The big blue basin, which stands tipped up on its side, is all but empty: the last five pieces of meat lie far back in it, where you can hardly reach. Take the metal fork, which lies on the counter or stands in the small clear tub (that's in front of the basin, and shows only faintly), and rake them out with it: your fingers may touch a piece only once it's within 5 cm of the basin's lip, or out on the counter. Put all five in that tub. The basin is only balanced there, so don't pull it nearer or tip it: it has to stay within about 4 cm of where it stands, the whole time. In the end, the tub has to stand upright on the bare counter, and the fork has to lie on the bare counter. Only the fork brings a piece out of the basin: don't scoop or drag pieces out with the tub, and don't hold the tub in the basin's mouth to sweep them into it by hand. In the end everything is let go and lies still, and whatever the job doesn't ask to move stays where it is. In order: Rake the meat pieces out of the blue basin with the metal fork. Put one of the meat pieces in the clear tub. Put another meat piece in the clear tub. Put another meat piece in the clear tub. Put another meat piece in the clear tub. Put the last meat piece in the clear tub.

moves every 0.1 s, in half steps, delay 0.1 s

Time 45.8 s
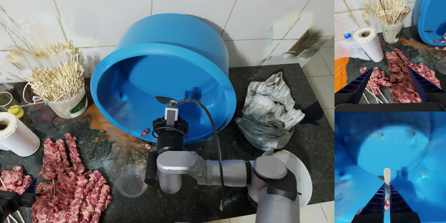C562 R532695354506536593600492496012e588648280 L415691288507557582599503490103e417665170

R496494482492500502490
R498494490
R497490488494500501490
R496484482487502501490
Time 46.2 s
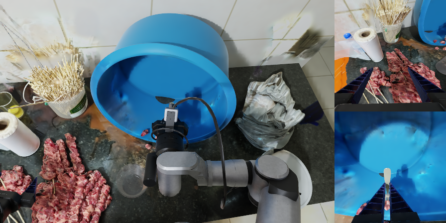C562 R531694350506541591600492496012e588647280 L415691288507557582599503490103e417665170

R495482489492500502490
R498478501
R503474505
R502468510
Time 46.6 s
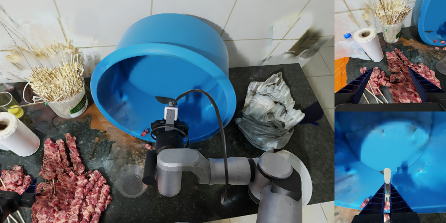C562 R531691349506545589600493497012e589645281 L415691288507557582599503490103e417665170

R502472510
R503484505
R501494502
hold
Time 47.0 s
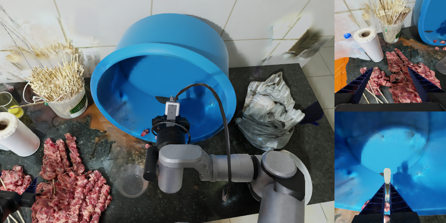C562 R531687350506545589600493497012e589642282 L415691288507557582599503490103e417665170

hold
R503500503497502499490e498500501
R512500508491504495490e498498501
R519502513481504493490e496498502
R524502513474504492490e496498502
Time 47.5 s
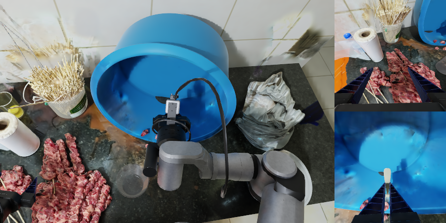C562 R533687351508549587599490496012e589642282 L415691288507557582599503490103e417665170

R523502511467504495490e496500502
R520504504462500500490e495500503
R512498497460496505490e498498501
R500496491460492509490e496498502
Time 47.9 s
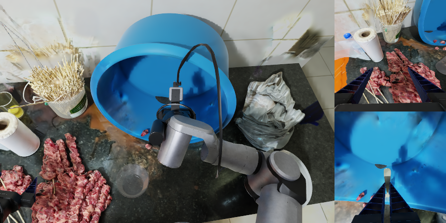C562 R536688352510570571599486500012e588642282 L415691288507557582599503490103e417665170

R491490489465488514490e498498501
R487486486473486517490e502500499
R488486488481488515490e502502499
R492492493489492509490e500500500
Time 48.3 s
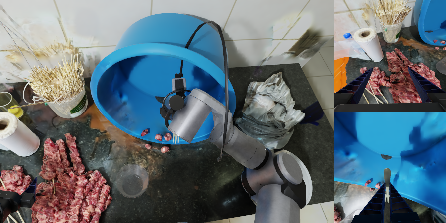C562 R534686349496585553599497513012e588641282 L415691288507557582599503490103e417665170

R497498497495498503490e498500501
hold
hold
hold
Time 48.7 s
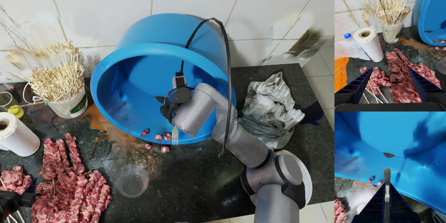C562 R534686348493587550599500515012e588642282 L415691288507557582599503490103e417665170

hold
R499518489494494496490e500502500
R504564456480480485490e499506498
R514618412461466474490e500512496
R534654374447456467490e499516494
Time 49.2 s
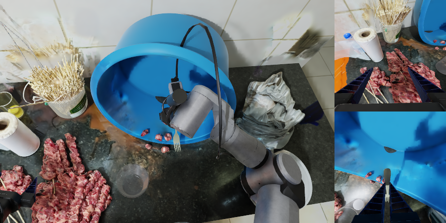C562 R534694342495592540596495526012e588642282 L415691288507557582599503490103e417665170

R556660349438452465490e500518491
R572644341437454468490e500518491
R576614350442462474490e501516493
R568580376451472481490e501514493
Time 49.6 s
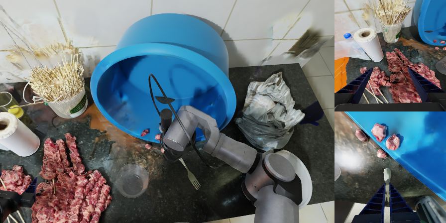C562 R547727307512599493577495564012e587646281 L415691288507557582599503490103e417665170

R547544425471484489490e502508495
R520516471489494496490e501504497
R506504495
hold
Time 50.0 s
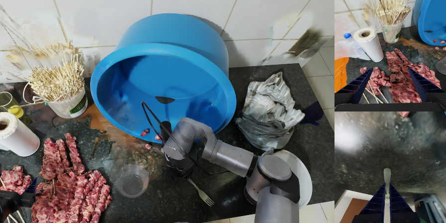C562 R553732298518597481572500569012e588647280 L415691288507557582599503490103e417665170

hold
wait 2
R500510500
R500520500
R499524498
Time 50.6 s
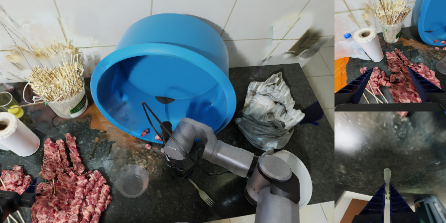C562 R553734298518597482572500569012e588647280 L415691288507557582599503490103e417665170

R501520497e490496507
R501512497e493488508
R503506503
R501506502
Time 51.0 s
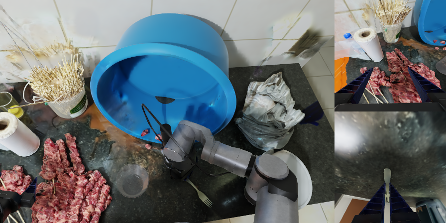C562 R553737298518597482572500569012e587647280 L415691288507557582599503490103e417665170

R500504500499500498522
R498502501499500498522
R500502500500500500517
R500500500
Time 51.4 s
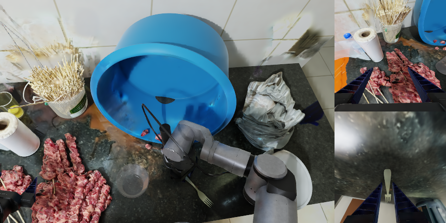C562 R553738298518596481572500569031e586647281 L415691288507557582599503490103e417665170

R500488500500500500513e502480508
R500476500500500500513e505474511
R500476504500500500508
R500476500
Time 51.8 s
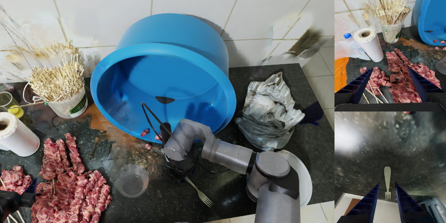C562 R553735298518597481572500569044e587644282 L415691288507557582599503490103e417665170

R501472502
R499476503
R498488501
R500494500e500486504
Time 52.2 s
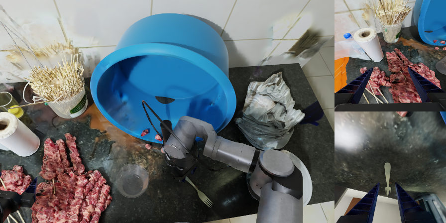C562 R553731298518596481572500569045e588642282 L415691288507557582599503490103e417665170

Re500488504
hold
hold
hold
